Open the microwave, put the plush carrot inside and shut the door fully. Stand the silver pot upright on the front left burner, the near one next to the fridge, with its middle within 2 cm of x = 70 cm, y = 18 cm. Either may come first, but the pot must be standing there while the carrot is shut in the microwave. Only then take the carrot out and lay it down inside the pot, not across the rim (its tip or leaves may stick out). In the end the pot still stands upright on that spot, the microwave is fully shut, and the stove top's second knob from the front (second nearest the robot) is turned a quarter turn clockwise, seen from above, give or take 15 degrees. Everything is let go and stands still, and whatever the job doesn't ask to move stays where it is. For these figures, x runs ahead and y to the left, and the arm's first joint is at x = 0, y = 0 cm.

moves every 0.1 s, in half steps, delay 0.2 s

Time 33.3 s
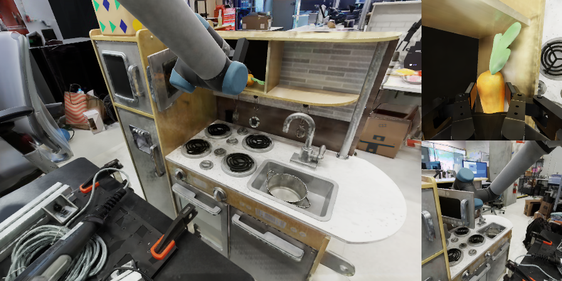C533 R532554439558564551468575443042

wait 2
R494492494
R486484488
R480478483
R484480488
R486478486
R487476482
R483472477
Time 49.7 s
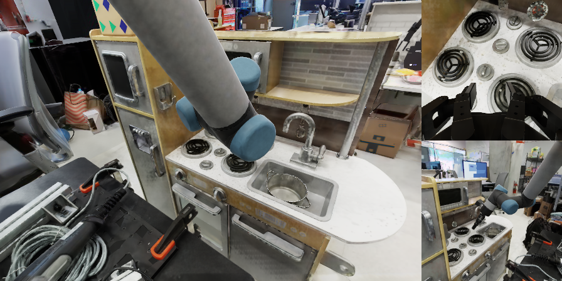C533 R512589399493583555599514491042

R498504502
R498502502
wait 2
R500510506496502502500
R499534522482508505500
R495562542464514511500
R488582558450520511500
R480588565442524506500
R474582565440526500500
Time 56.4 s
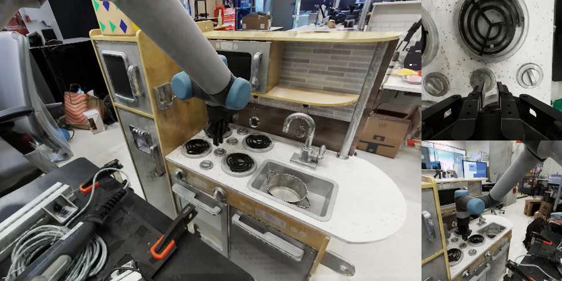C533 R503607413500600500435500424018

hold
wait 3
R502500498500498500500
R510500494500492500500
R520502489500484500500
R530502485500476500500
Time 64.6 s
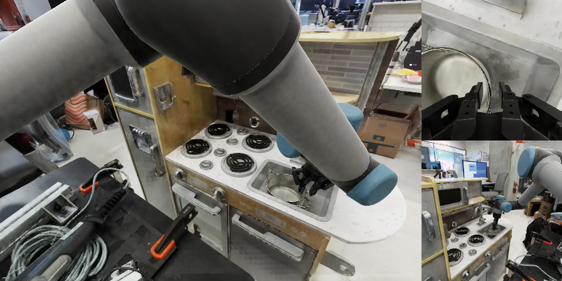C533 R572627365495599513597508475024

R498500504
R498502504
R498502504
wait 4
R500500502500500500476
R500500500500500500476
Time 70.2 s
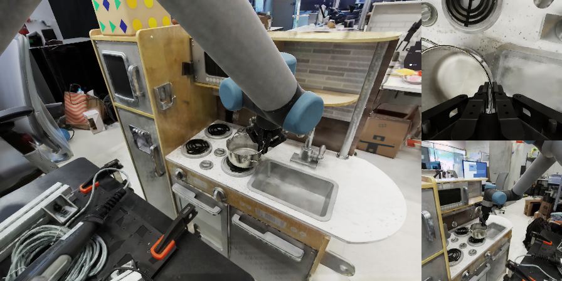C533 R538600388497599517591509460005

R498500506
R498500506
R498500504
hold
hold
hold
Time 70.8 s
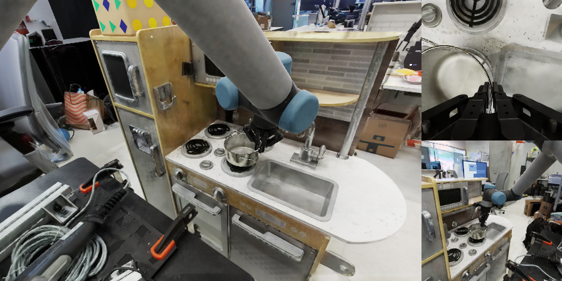C533 R537600388497599517591509459005

R483500518
R438500556500506500494
R379500601498510500494
R328500627496516500494
R310500627496516500494
R327498605496514500494
R380498567498508500494
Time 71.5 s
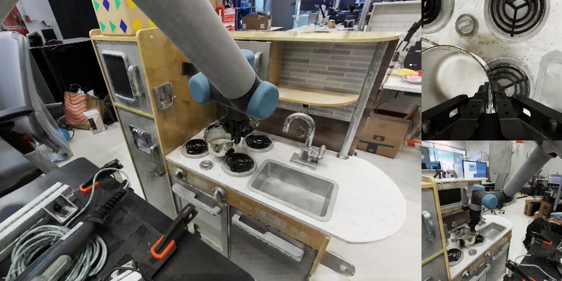C533 R514600407498599516588509453005

R445498528
R486500506
hold
hold
hold
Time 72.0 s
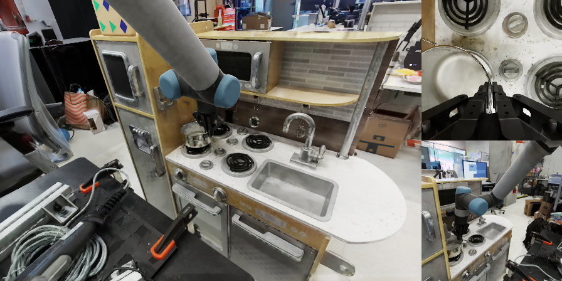C533 R495600418499599514586508449005

R500502500
R500506500
R500510500
R500512498
R500514498
R500514498
R500514498
R500512498
R500512498
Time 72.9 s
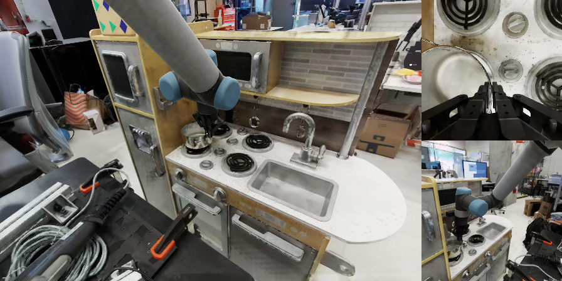C533 R495601418500599515586508449005

R500512498
R500512498
R500512498
R500514498
R500514498
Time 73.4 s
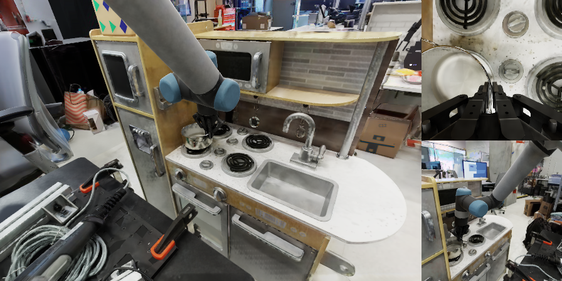C533 R495602418500599515586508449005

R500514498
R500512500
R500512500
R500510498
R500508498
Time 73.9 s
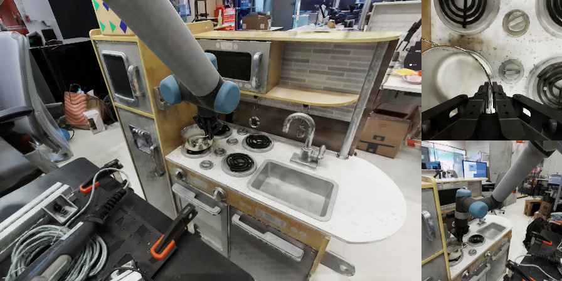C533 R495604418500599515586508449005

R500508498
R500506500
R500504500
hold
hold
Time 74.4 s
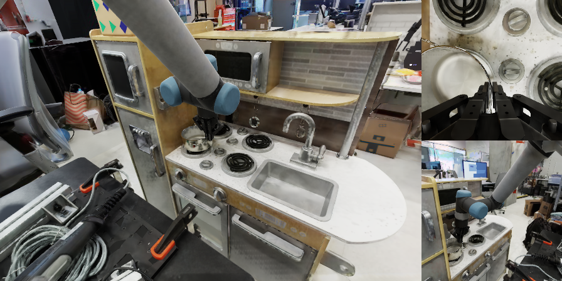C533 R495605418499599514586508449005

hold
R500500500500500500540
R500500500500500500540
R502498500500500500540
R502496500500500500536
R500484500500500500524
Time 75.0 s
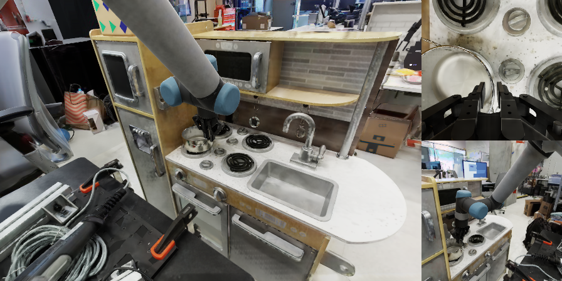C533 R495605418499599514586508449024

R500474500500502500511
R500464500
R500464500
R500462500
R500462500
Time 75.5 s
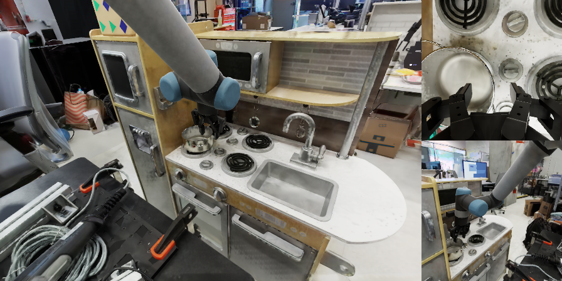C533 R495601418499599514585508448054

R500468500
R500480500
R500490500
R500494500
R500494500
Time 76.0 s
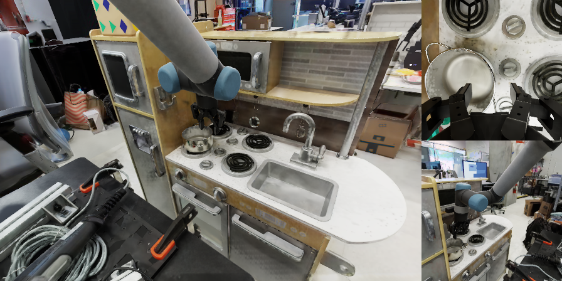C533 R495596418499599514585508448054

R500496500
hold
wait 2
R506494496504496502500
R522476487512490504500
R549448475526484509500
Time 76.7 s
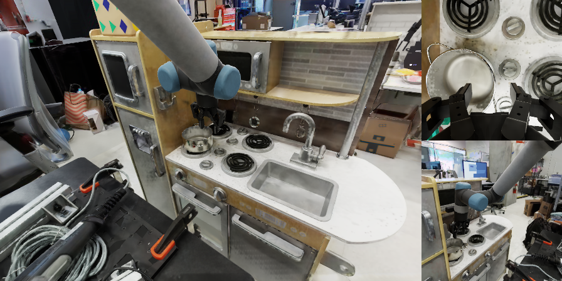C533 R495595418499599515585508448054

R569420464540478509500
R583400454550472507500
R584390448554472500500
R580392446550474493500
R563406454542480491500
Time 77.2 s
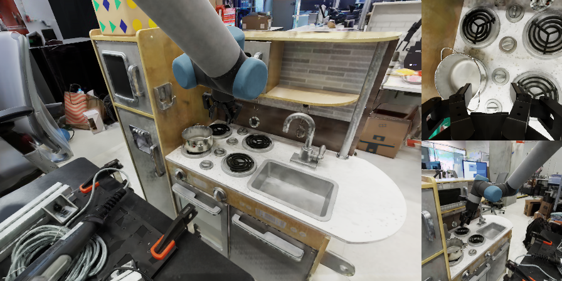C533 R507580411490592539591524467054

R543436467528486493500
R520470485514494496500
R506494494
hold
hold
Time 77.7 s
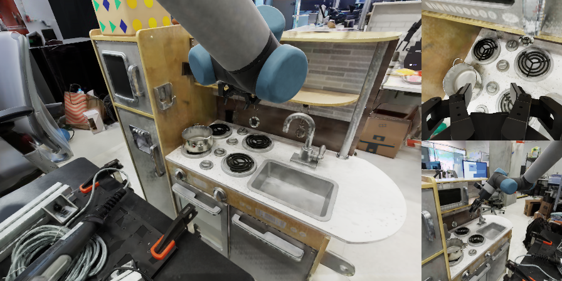C533 R518564403487580559595526485054

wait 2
R504498500
R508492502504492498500
R518484503506482494500
R526474503510472490500
R534468503514466490500
R538462503518462489500
R542458503520460487500
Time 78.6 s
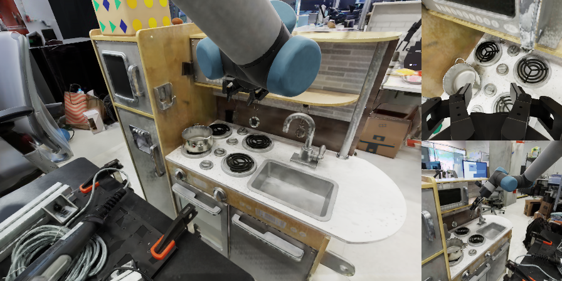C533 R521560404483578561597523498054

R542454501522462485500
R542452499524466485500
R540454497524470485500
R534460497520474487500
R526470497516480490500
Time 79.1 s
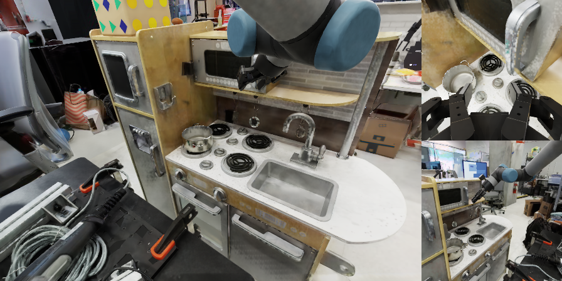C533 R530549404473569567595509529054

R518484499510488494500
R510496500504496498500
R504502500
R502504500
hold
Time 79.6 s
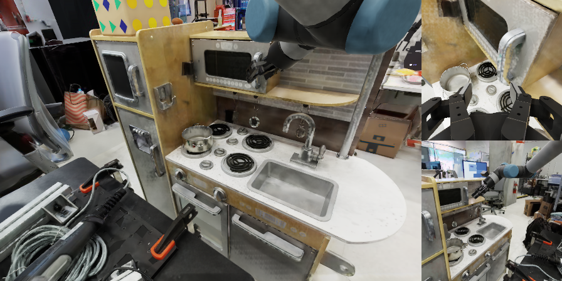C533 R534544403469564570591500540054

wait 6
R502500512
R501500524
R503500532
R495500532
R489500532
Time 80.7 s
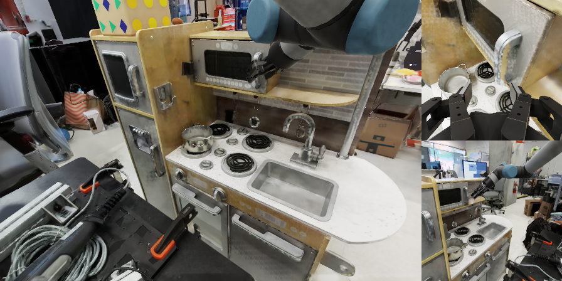C533 R535544406469564570592500540054

R487500522
R488500516
R488500512
R486500512
R488500510
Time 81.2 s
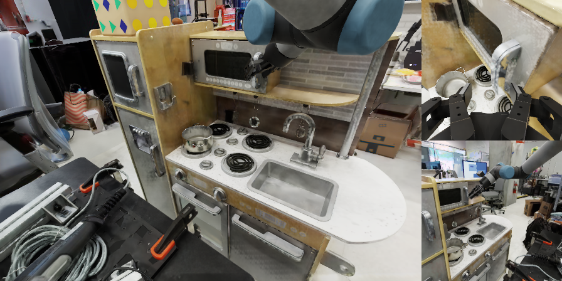C533 R534544410469564570592500540054

R490500506
R494498504
R490500498500502500500
R484498492500504500500
R476498485500510500500
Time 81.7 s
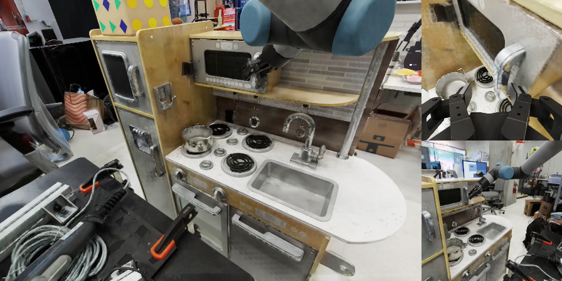C533 R533544411469564570592500540054

R475496481500512498500
R473496479500514498500
R475494479500512498500
R475494479500512500500
R480494483500510500500
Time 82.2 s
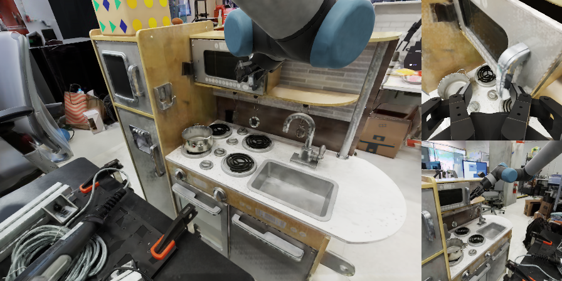C533 R528545408475565572595500533054

R478496483500510500500
R476496483500512500500
R473496481500512500500
R473494481500514500500
R473494481500512498500
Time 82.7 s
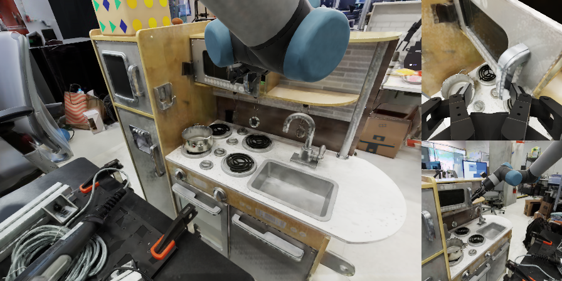C533 R522545404481565574597501524054

R473494481502514498500
R476496483502510498500
R474496485500512500500
R472496485500512500500
R468496485500514500500
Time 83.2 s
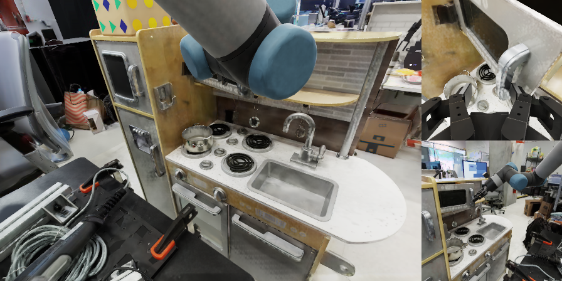C533 R517545401489564576599500515054

R468496487500512500500
R468496487500512500500
R466496487500512500500
R470496489500510500500
R470496491500510500500
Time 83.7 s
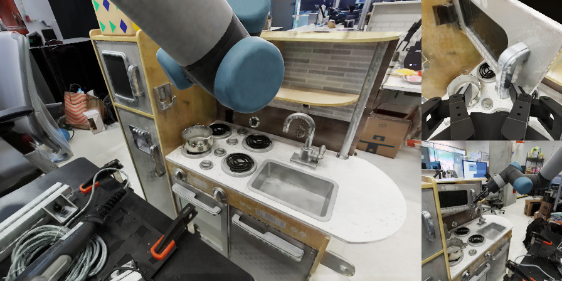C533 R511545397496564576600500504054

R468496493500512498500
R462496493500512498500
R462496493500512498500
R464496493500512500500
R464496493500512500500
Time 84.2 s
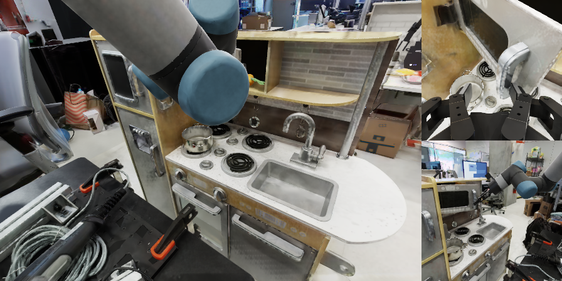C533 R505545395504565576600500495054

R468496493500510500500
R468496495502510500500
R466496495502512500500
R462496497500512500500
R462496497500512500500
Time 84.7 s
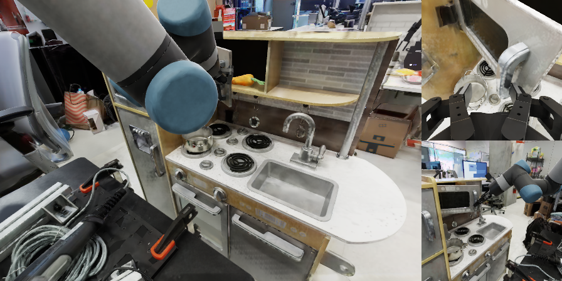C533 R498545393511564576599500486054

R462496497500512500500
R462498495500512498500
R468496497500510498500
R468496499500510500500
R466496501502512500500
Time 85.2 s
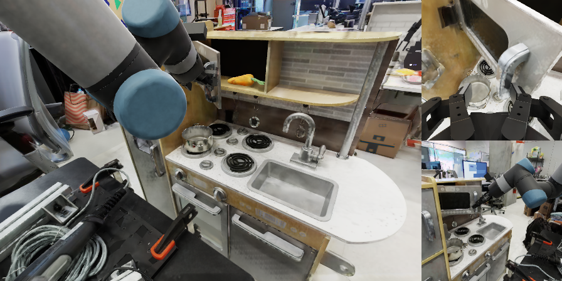C533 R491545392519565574597500476054

R462498499500512500500
R462498499500512498500
R462498499500512500500
R462496501502512500500
R468496501500510500500
